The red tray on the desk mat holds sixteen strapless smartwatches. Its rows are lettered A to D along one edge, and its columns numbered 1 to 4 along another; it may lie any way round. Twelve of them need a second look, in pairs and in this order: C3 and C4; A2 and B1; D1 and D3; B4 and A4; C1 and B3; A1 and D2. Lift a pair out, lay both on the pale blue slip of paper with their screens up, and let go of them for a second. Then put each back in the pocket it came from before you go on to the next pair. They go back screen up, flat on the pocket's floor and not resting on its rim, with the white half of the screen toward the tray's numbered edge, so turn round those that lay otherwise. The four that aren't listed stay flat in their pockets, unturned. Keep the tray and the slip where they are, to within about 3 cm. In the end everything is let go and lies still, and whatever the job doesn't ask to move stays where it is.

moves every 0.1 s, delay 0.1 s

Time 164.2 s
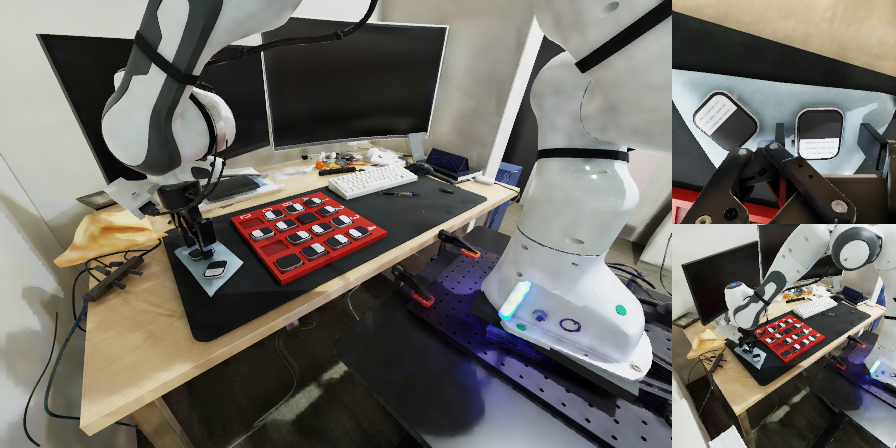C531 R426589364500600500421500561066e520457337

hold
R501500500500499500461
R501500500500499500461
R501500500500499500465
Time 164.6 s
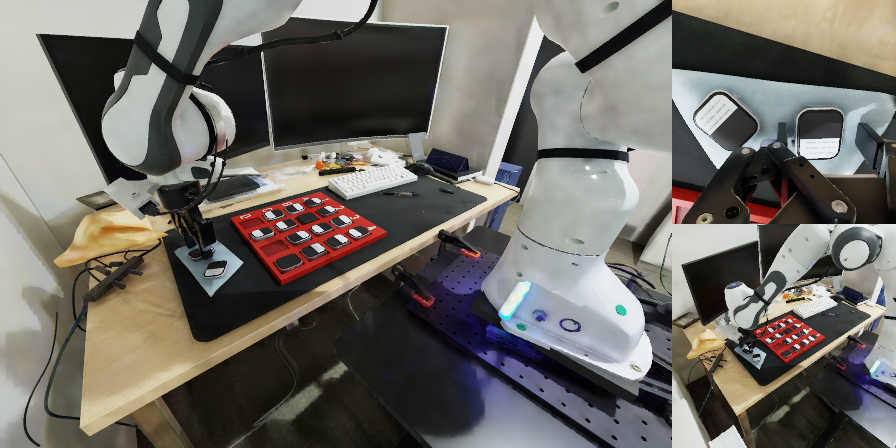C531 R426589364500600500421500561063e520457337

R501500500500499500475
R501500500500500500486
R501500500500500500487
R501500500500500500487
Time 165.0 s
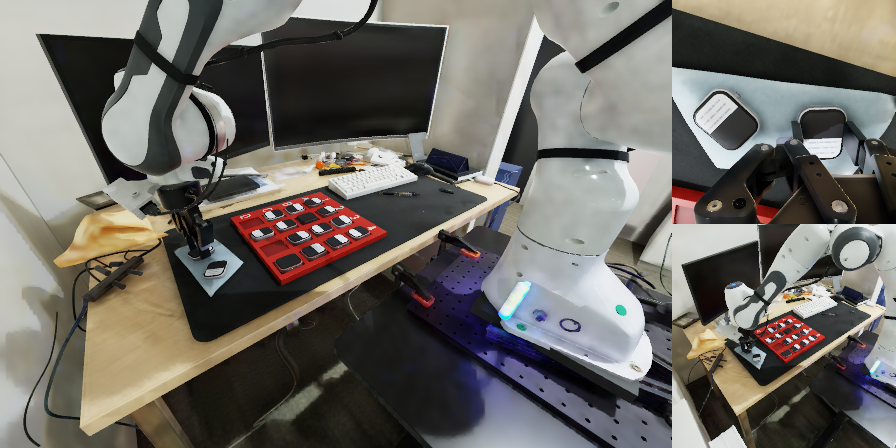C531 R427589364500600500420500560041e520457337

R501500500500500500487
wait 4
R501494500
R501489500
R504479504500501500490
R506470508500502500490
R513467519500504500490
R520468527500505500490
R526475534500506499490
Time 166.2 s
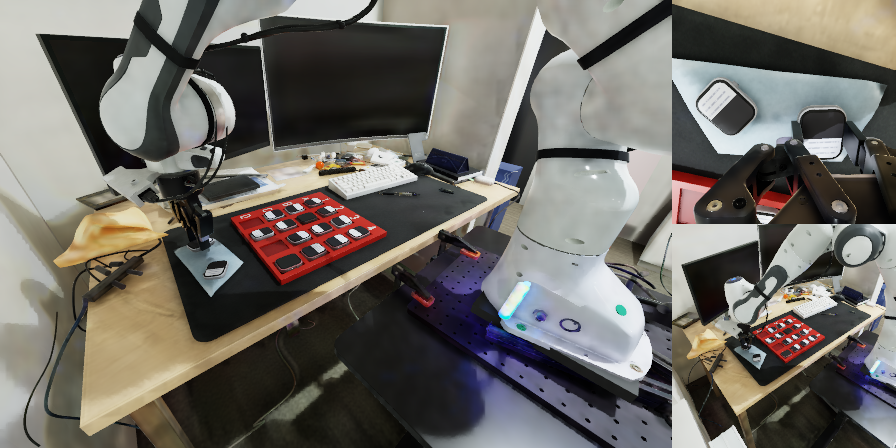C531 R427584367500600500421500562041e522454337

R529481537500506499490
R530487537500506499490
R529491537500506500490
R528494536500506500490
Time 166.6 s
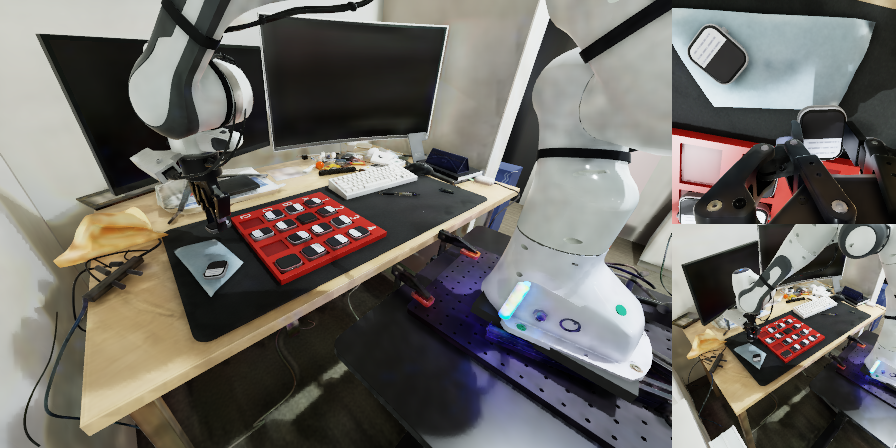C531 R434579378501600500426501567041e526450341

R526496534500506501490
R518497524500504501490
R514499520500504502490
R511500516500504503490
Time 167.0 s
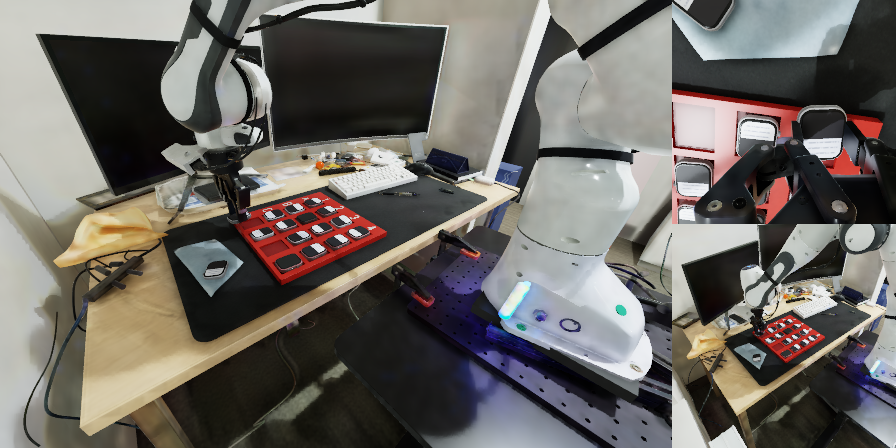C531 R442580388503600500430502571041e528448344

R507500513500504503490
R506501512500504503490
R504502511501504503490
R502502509501504504490
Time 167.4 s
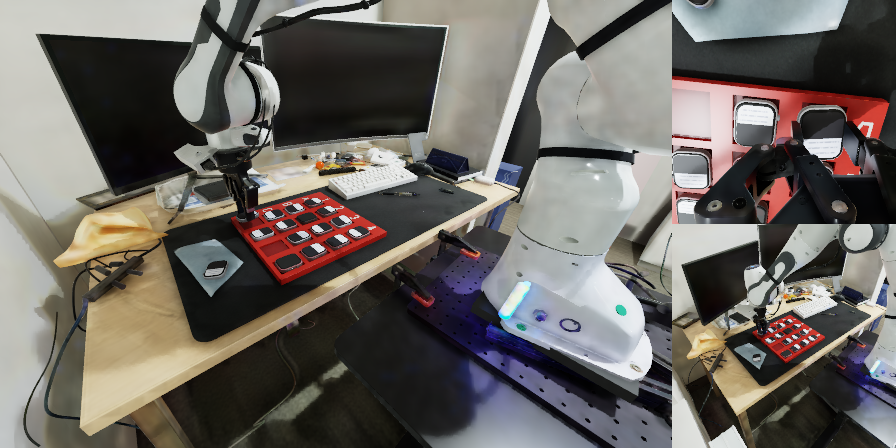C531 R446581392503600499432503574041e529448345

R500504507501504504490
R499505505501505503490
R498505504501505503490
R496505504501505503490
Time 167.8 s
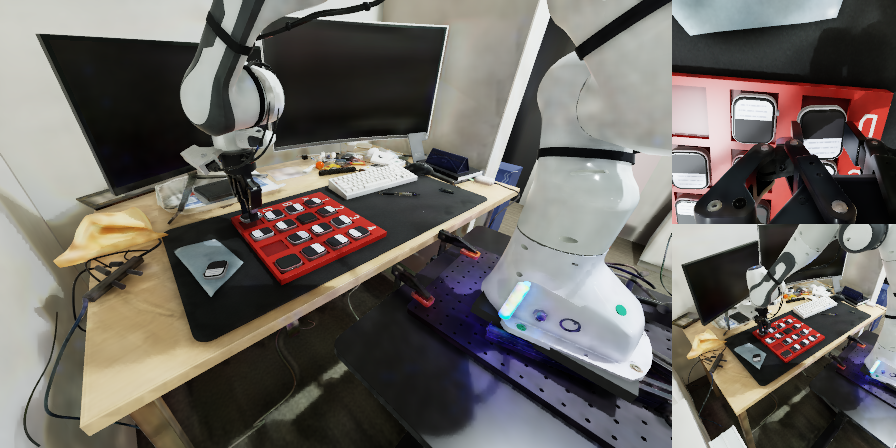C531 R447582393503600498434503575041e529448346

R495506504502506503490
R495507505502506503490
R495507505502506502490
R495506504502505502490
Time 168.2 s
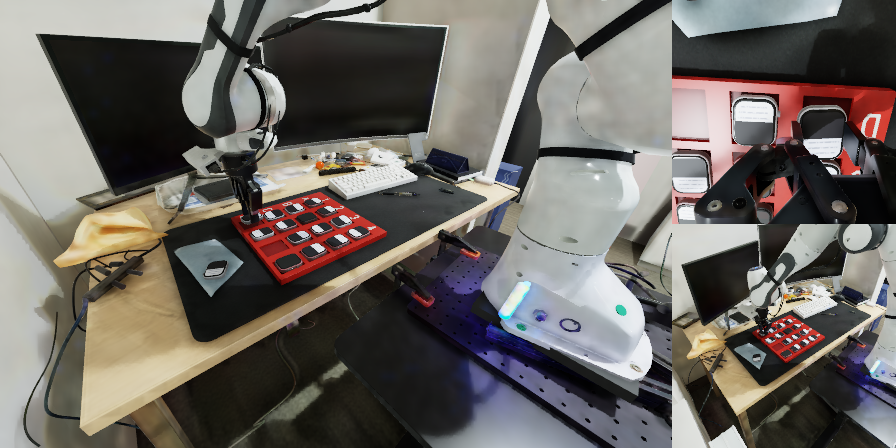C531 R448584393502600498436503577041e529449346

R494505504502504502490
R493503504502504503490
R493503504502503503490
R493502504502503503490
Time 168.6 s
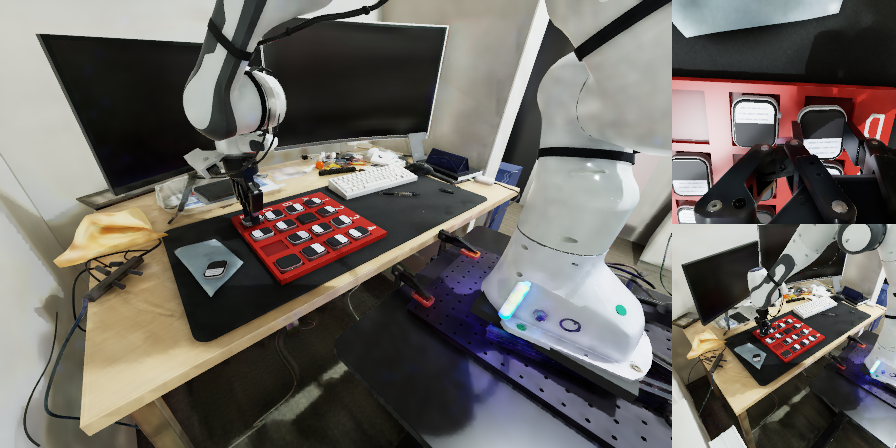C531 R448584393503600498437503577041e528449346

R494502504502503503490
R495502503501503502490
R497502502
R498501501
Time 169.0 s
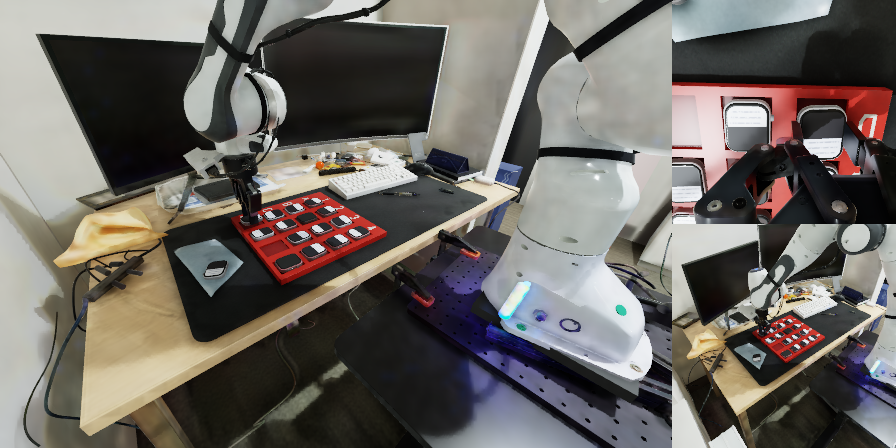C531 R447585394501600499438501579041e528449346

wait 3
R500500500
R500501500
R500502499
R500503499
R499504499
R499505500
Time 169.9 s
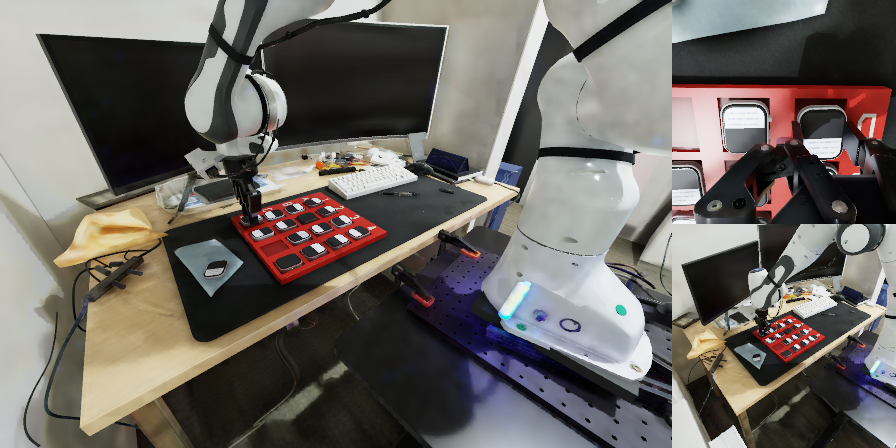C531 R447585394500600499439501579041e528450346

R498504500
R498504500
R498503500
R498502500
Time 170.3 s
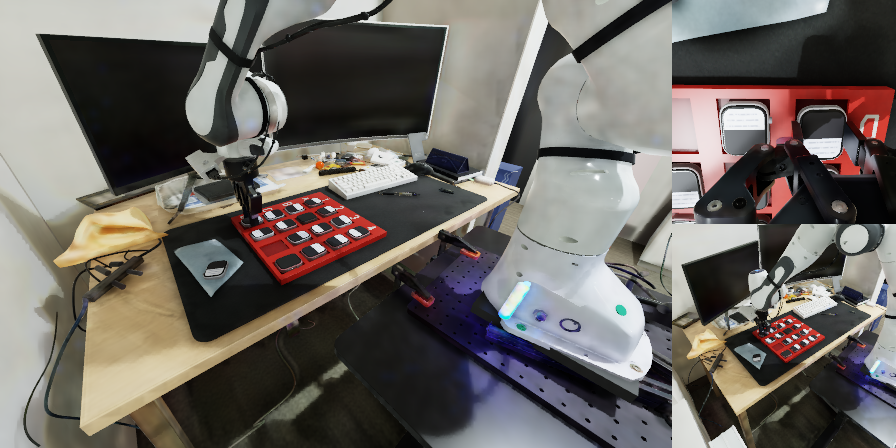C531 R447586394500600499439501580041e527450346

R498502500
R498502499
R498501500
R499501500
hold
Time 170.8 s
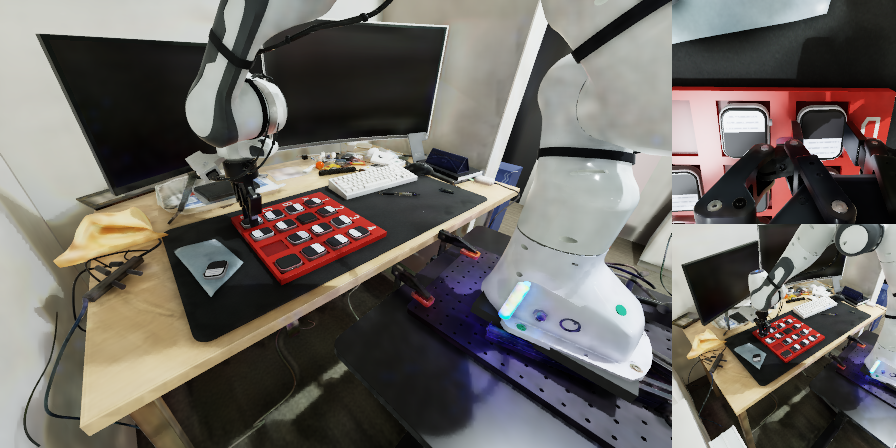C531 R447587394500600499439501579041e527450346

hold
hold
R500500500500499500515
R500500500500499500515
R500500500500499500515
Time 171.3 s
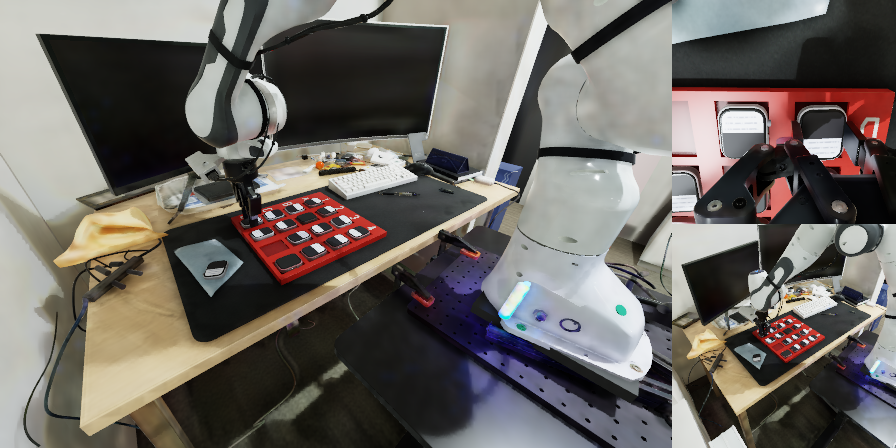C531 R446587394500600499439501579041e527451347

R500500500500499500507
hold
hold
hold
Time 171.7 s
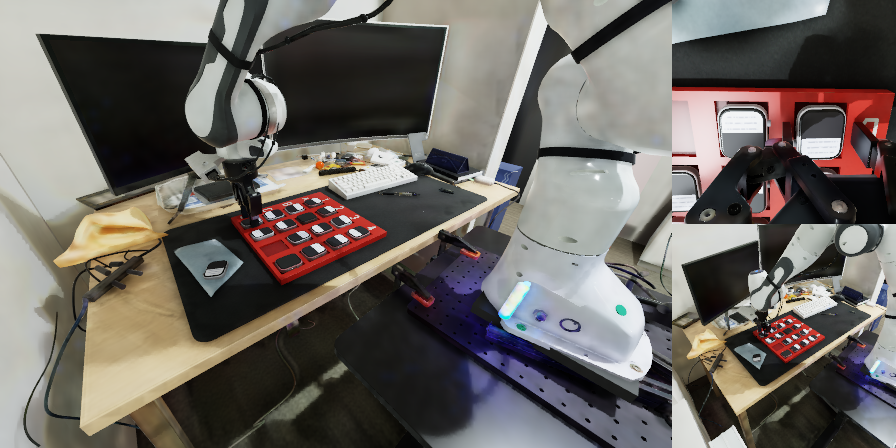C531 R446587394500600499439501579056e527451347

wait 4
R501494500
R501489500
R500481492500497500500
R500474485500493500500
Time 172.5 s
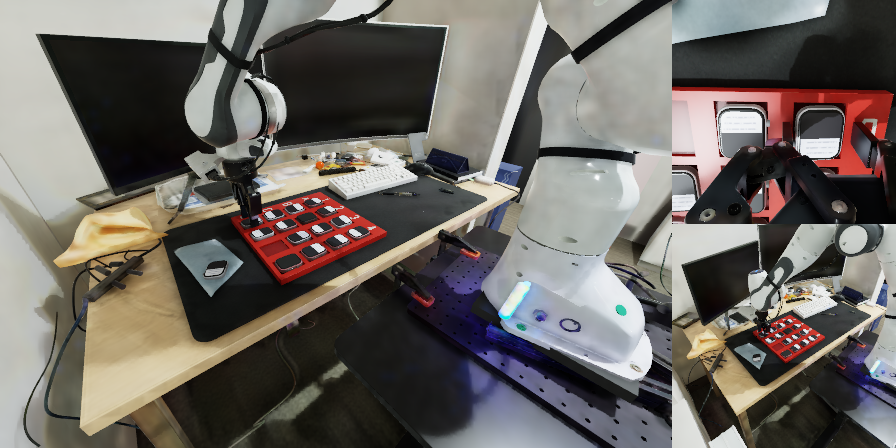C531 R446587394500600499438500579056e527450346

R502473472500488499510
R504474462500484498510
R508479455500481497507
R511483453500480497500
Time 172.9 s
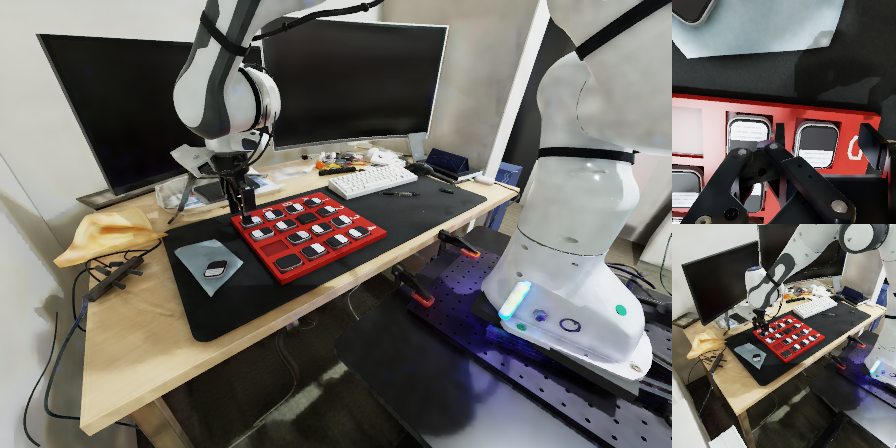C531 R442582389498600500430499572066e529448345

R513487454500480497500
R513489456501480497500
R513491457501480497500
R512492458501480498500
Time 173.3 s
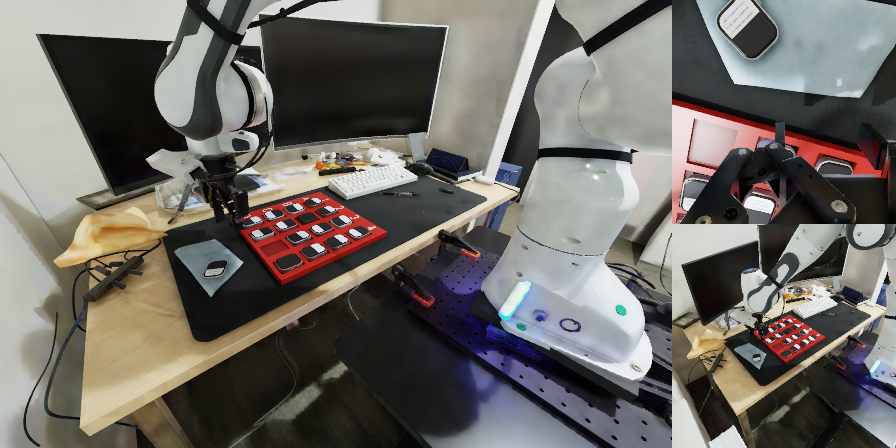C531 R440580377498600499419499558066e530446341

R511495458501480498500
R511496459502479498500
R510500460502479499500
R509502462502480499500
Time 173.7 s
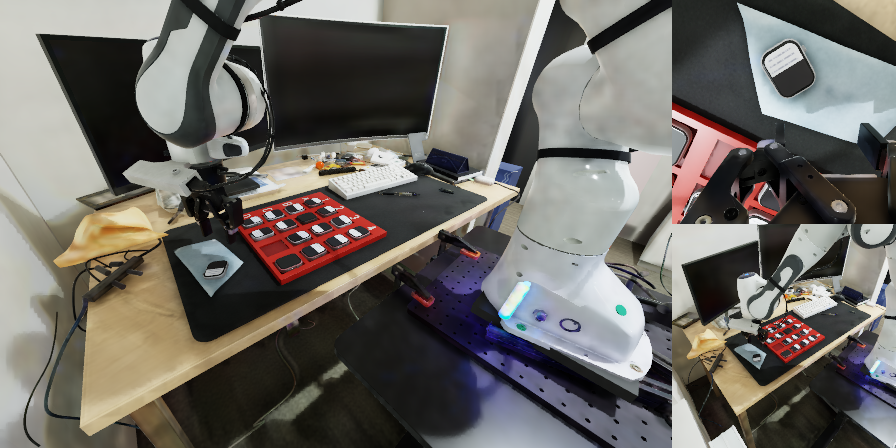C531 R440580362500600498408501539066e531445338

R509501474502486500500
R508503479502486500500
R508506484502485500500
R508506488502487500500
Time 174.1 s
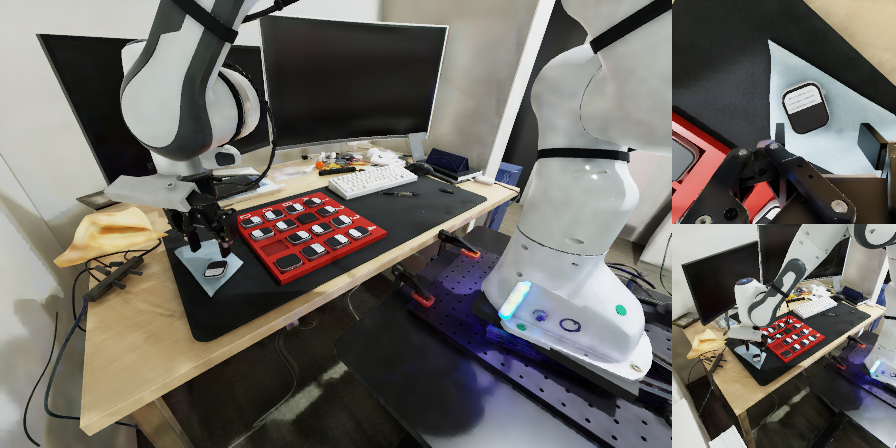C531 R439582353500600498403500524066e531445336

R507509491502486500500
R506511495502485500500
R506511498502487499500
R506511500502486499500
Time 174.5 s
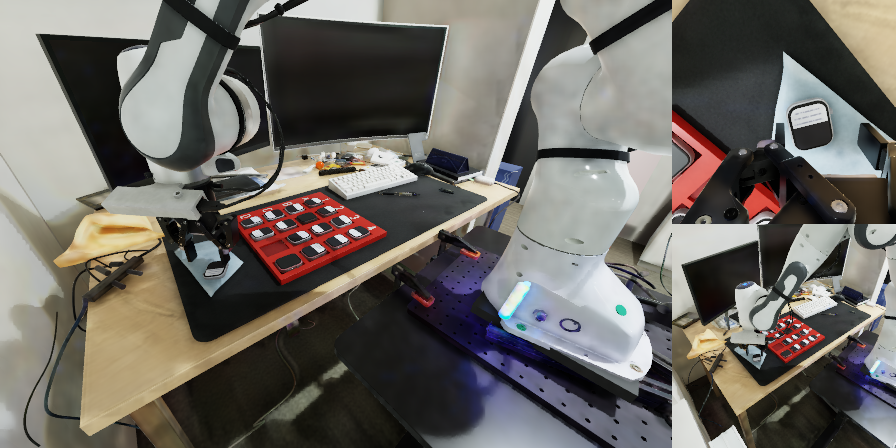C531 R440584349500600498401500510066e530445335

R505510502502485500500
R504508503502487500500
R504508504502488500500
R504507503502488500500
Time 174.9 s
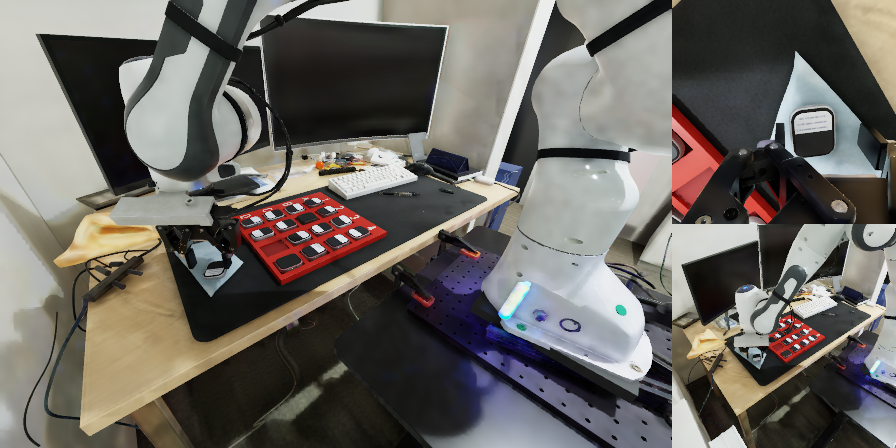C531 R440587349500600498400500497066e529447336

R504506503502490500500
R504505503502492500500
R504504503502494499500
R504504502502496499500
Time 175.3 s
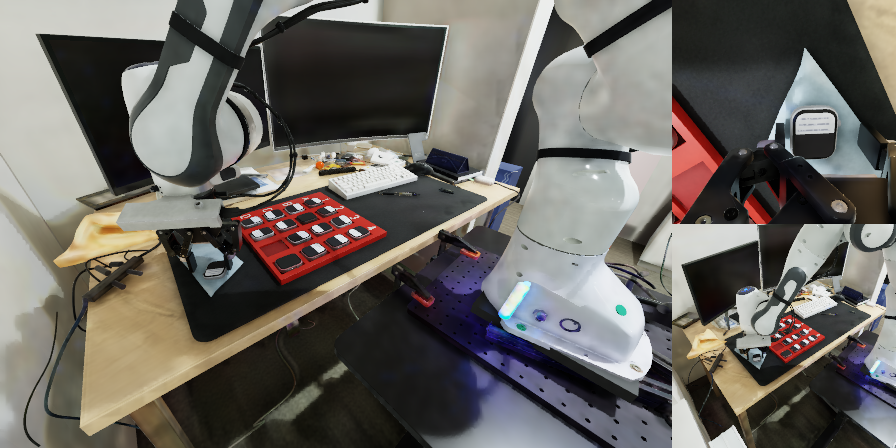C531 R440588349500600498401500489066e528447337

R504503502
R503502502
R503502503
R503501503
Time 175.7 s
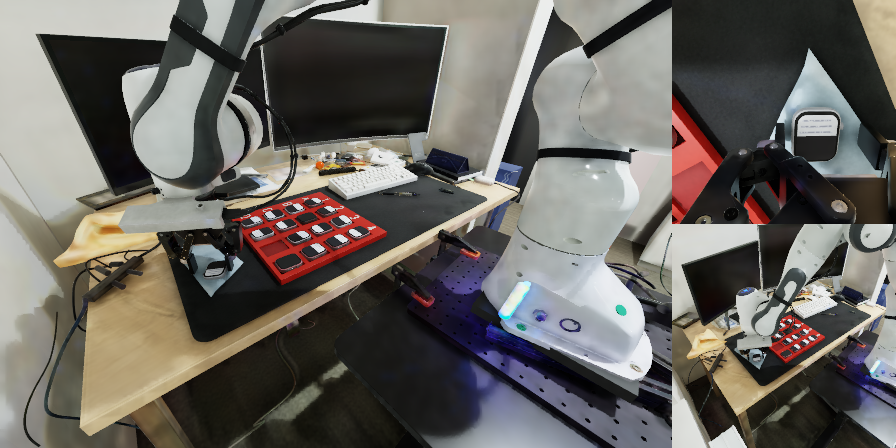C531 R440589349500600499401500487066e528448337

R502501503
R502501502
R502501501
hold
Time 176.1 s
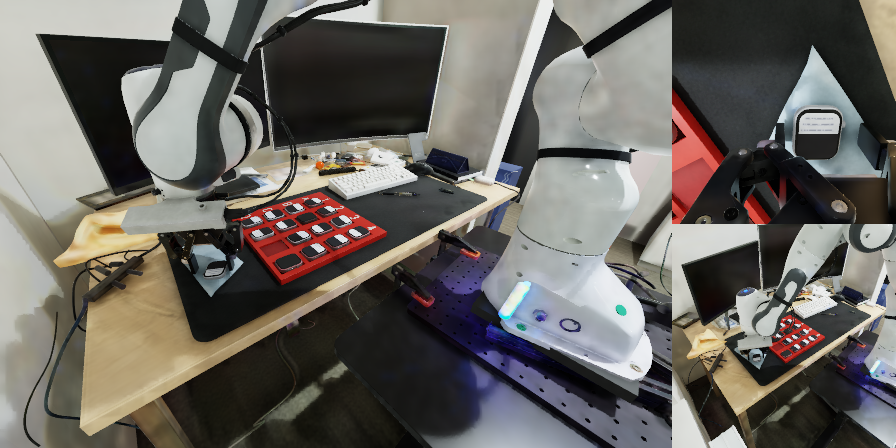C531 R440589350501600500401501485066e528448337

hold
hold
hold
R501499500500501500461
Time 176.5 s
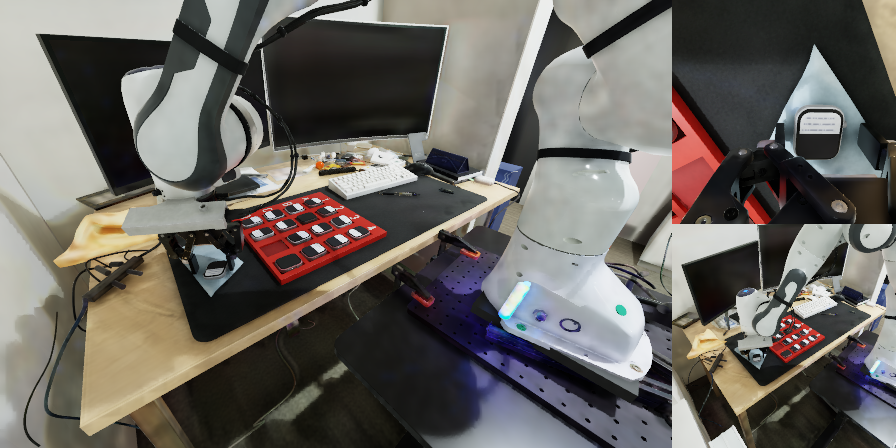C531 R441589350501600500401501485066e528448337

R501499500500501500461
R501499500500501500465
R501499500500501500475
R501499500500500501486
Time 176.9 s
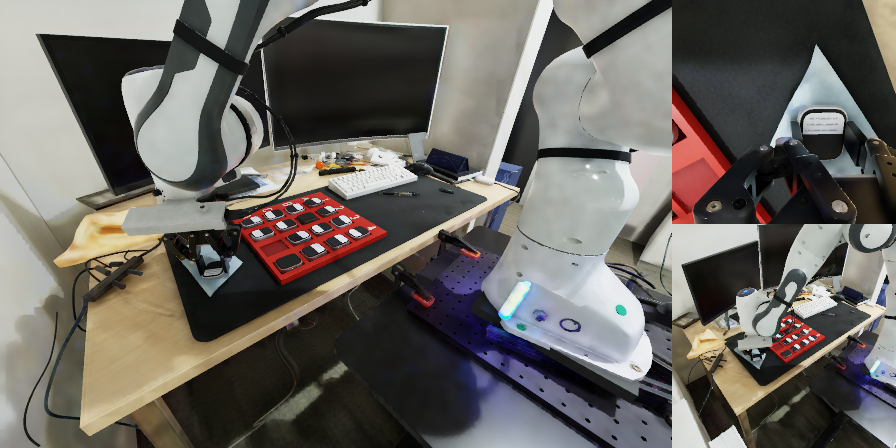C531 R441589350501600500401501486042e528448337

R501499500500500501486
R501499500500500500486
hold
hold
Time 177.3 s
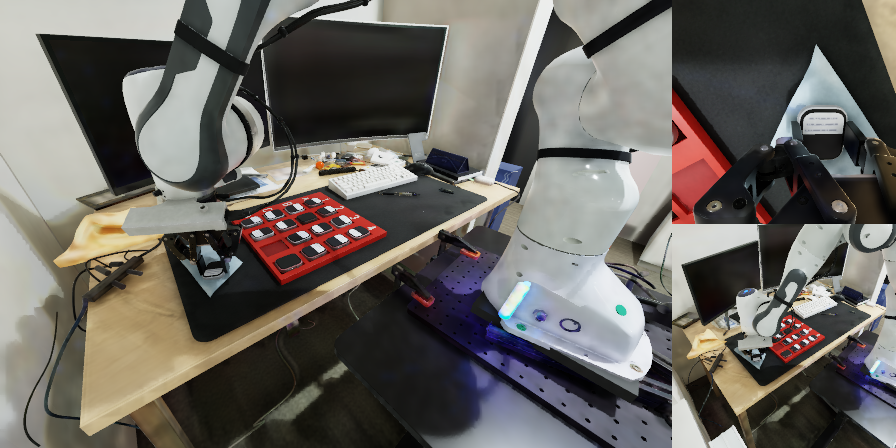C531 R441589350501600500401501486041e528447337

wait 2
R501493500
R501488500
R502483500500495500490
R503479501500490500490
R508478503499482499490
R512479505499476498490
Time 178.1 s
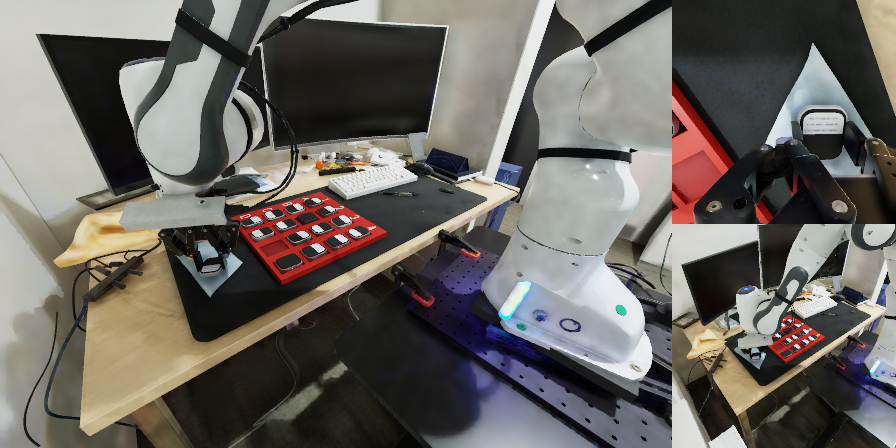C531 R440586350499600501402499482041e530446337

R516482508499472498490
R518484510499470498490
R520486510499469497490
R520488510500469498490
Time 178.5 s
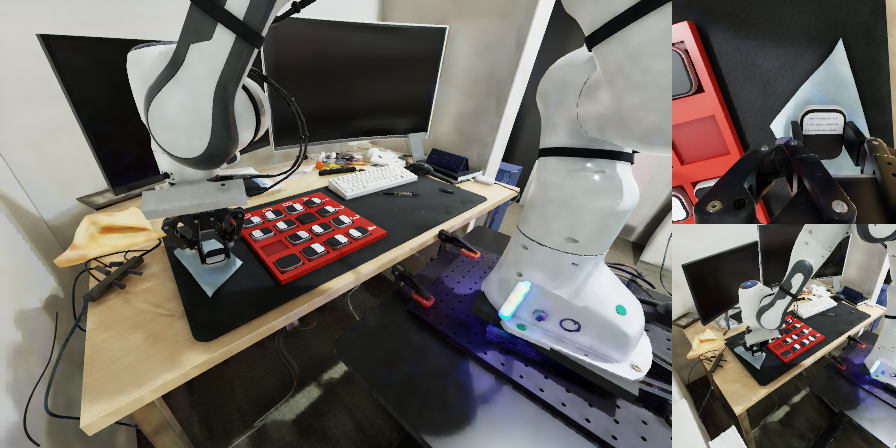C531 R442582352499600501409499458041e533443339

R521489510500469498490
R520490510500469498490
R520491511499469498490
R519492511499469499490
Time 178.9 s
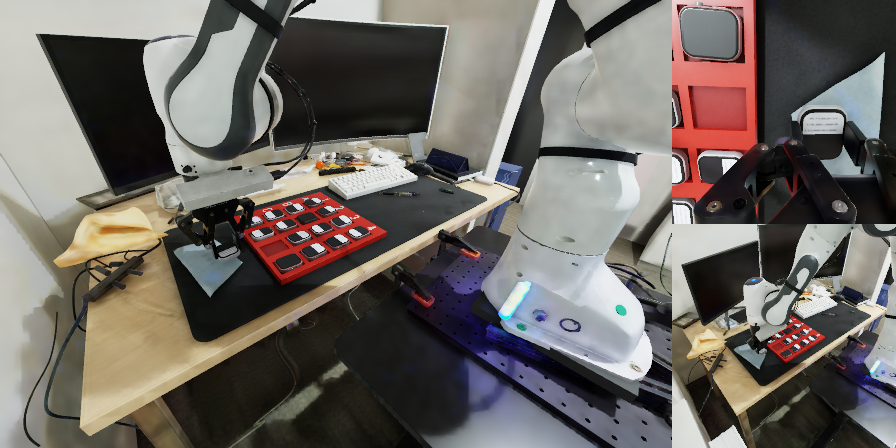C531 R447580355500600501425500434041e537440342

R518493512499469499490
R518493512500469500490
R517494511500469500490
R516495511500469500490
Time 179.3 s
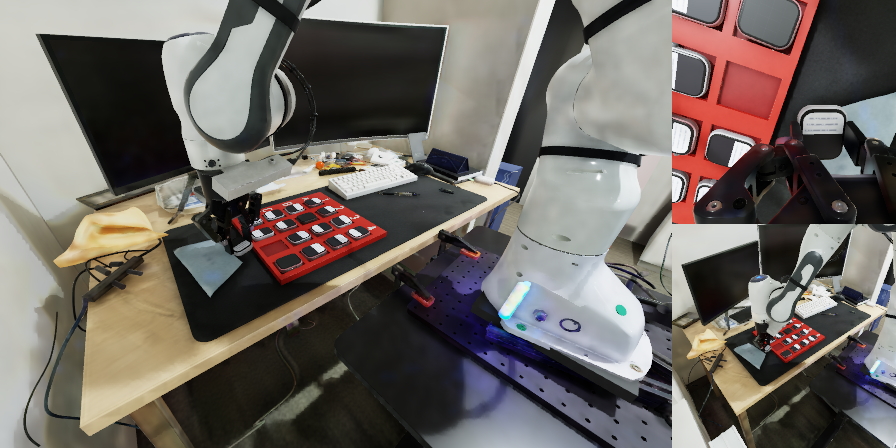C531 R453580358501600500447501415041e540438344

R516495511500469500490
R515496512500469501490
R515497512499469501490
R515497512499469501490
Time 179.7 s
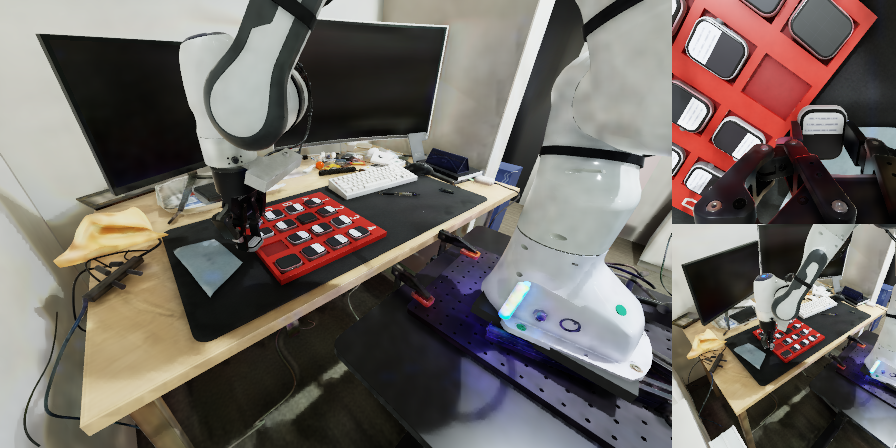C531 R457580361501600501473501404041e543437346

R515498513500469501490
R514498513500469501490
R514499512500469501490
R514500512500469501490
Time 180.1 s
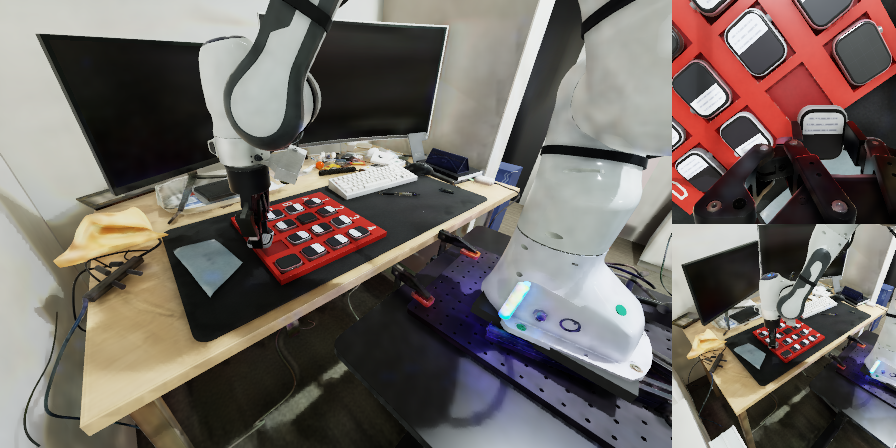C531 R462580364501600500502500400041e546435347

R513502511500470501490
R511503510500472501490
R507502508500478501490
R504502506500478501490
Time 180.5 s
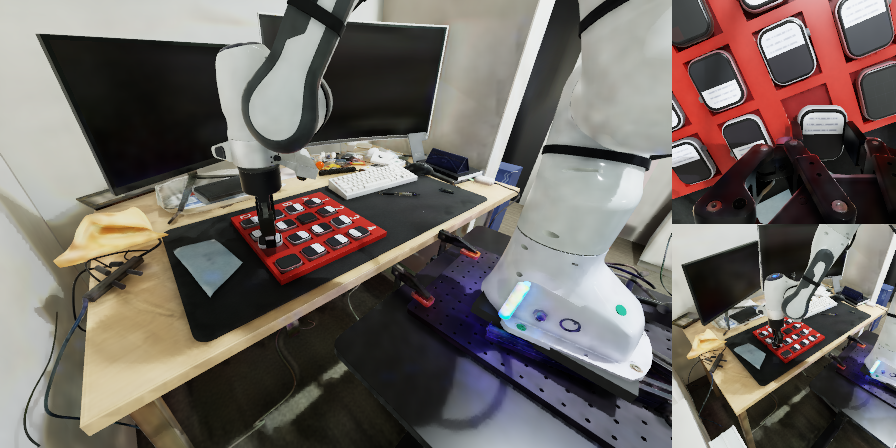C531 R467582366501600500529500404041e547435349

R501503505500476501490
R499503504500479501490
R498504503499481501490
R497505503499482501490
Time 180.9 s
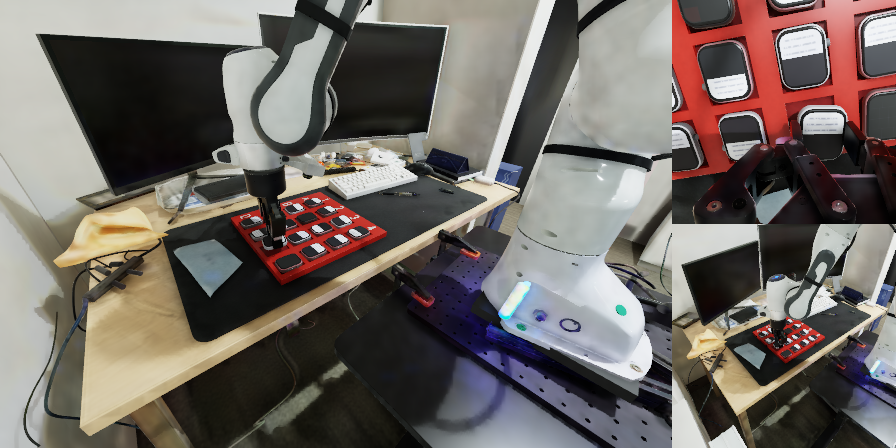C531 R468583367501600501545500411041e548435350

R496506503499485501490
R495507503499488501490
R495506503499492501490
R494506503499494501490
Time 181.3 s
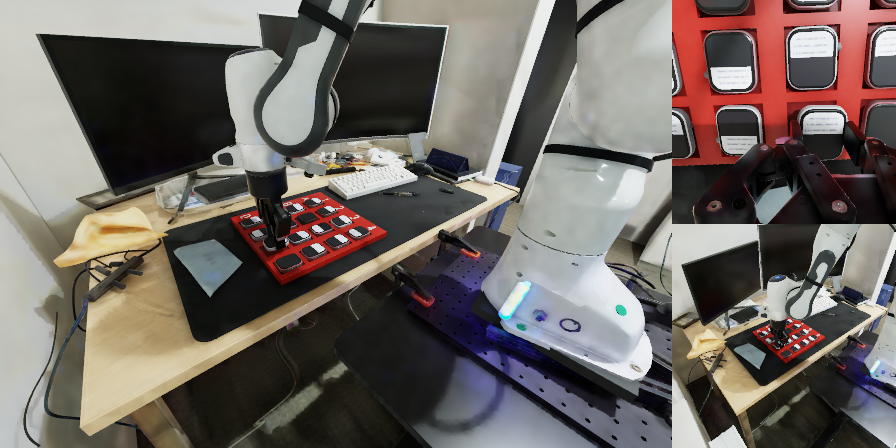C531 R469584367501600501557500418041e548435351

R494505503500496501490
R494505503500497501490
R494504503
R494504502
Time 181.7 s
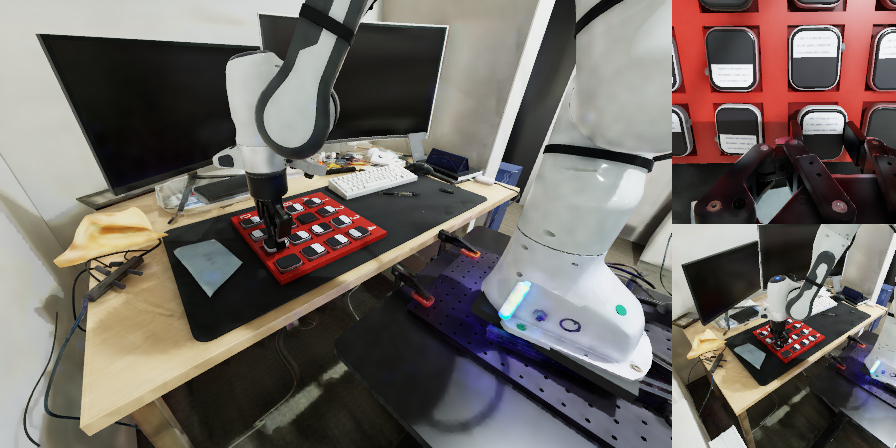C531 R469584367501600501559500419041e548435351

R494503503
R494503503
R495503503
R496503503
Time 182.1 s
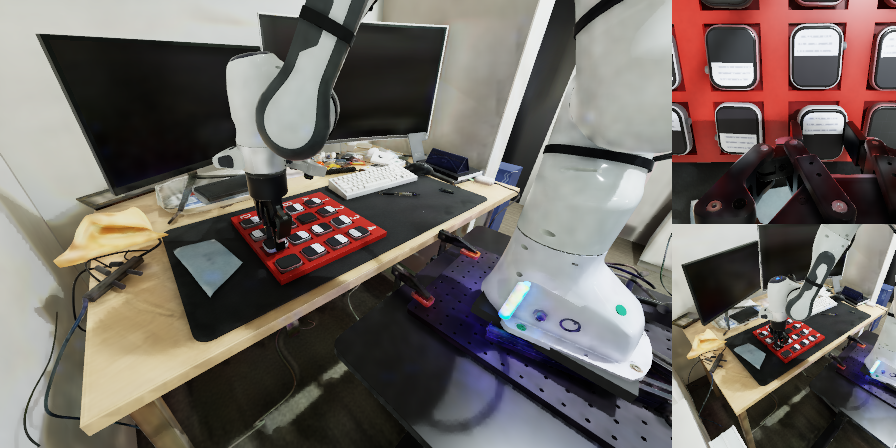C531 R468585367500600501560501420041e547436352

R496502503
R497501503
R498500502
hold
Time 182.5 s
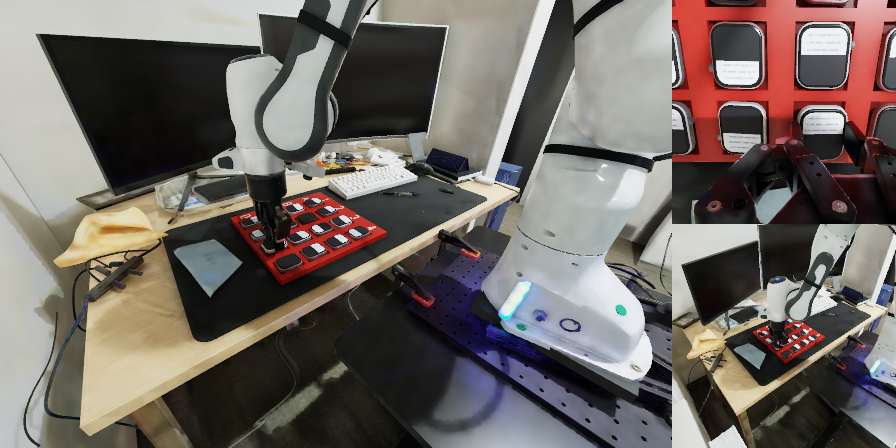C531 R468585368500600501561501420041e546436352

hold
R500499498
R501499498
R501499498
R501499498
R501499498
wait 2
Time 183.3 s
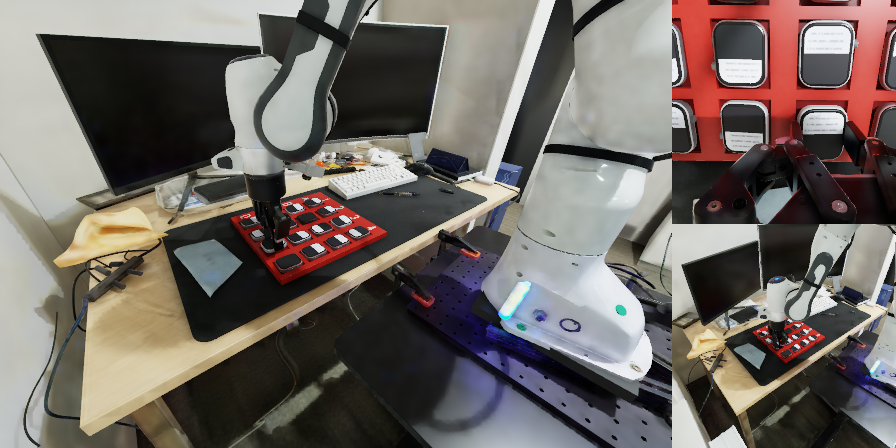C531 R467585368500600501561501421041e546436352

hold
hold
hold
R501500500
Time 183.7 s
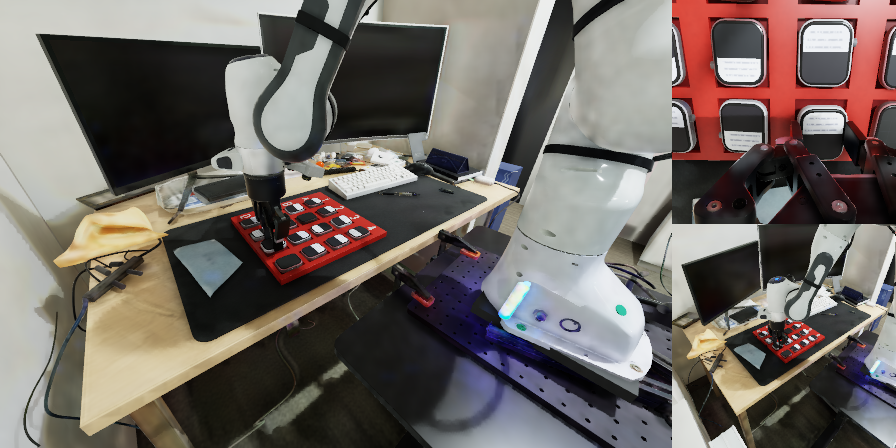C531 R467585368500600500561501421041e546436352

R501501500
R501502500
R501503500
R500504500
R500504500
R500505500
R499505500
R499505500
R499505500
R499505499
R499504500
R498503500
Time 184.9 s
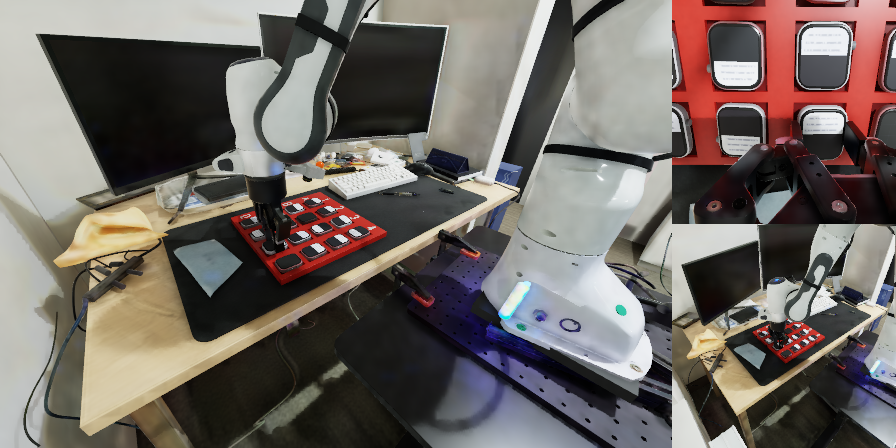C531 R468586368500600500561500420041e546437352

R498502501
R497501501
R497501501
R497501501
R498501501
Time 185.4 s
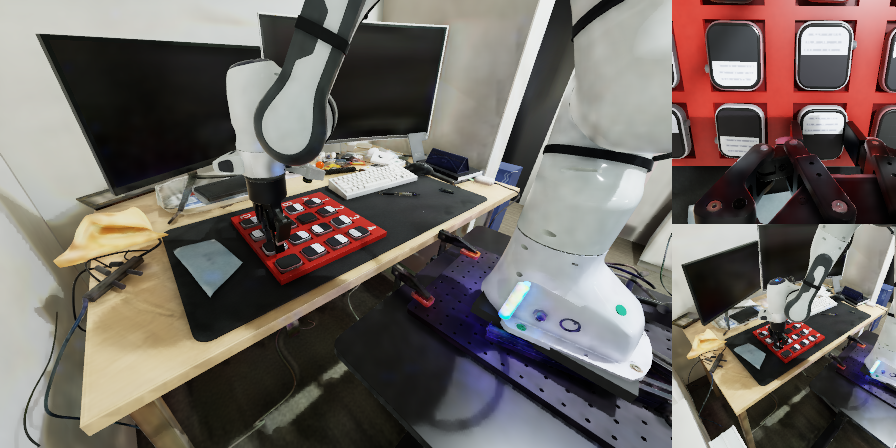C531 R468587368500600500561500420041e545437353

hold
hold
hold
hold
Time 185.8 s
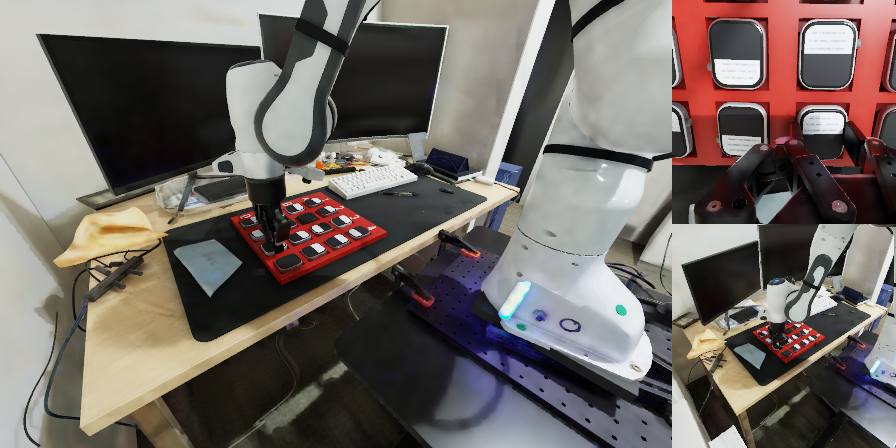C531 R467587368500600500561500421041e545437353

hold
R500500499500500500514
R501500499500500500514
R501500499500500500514
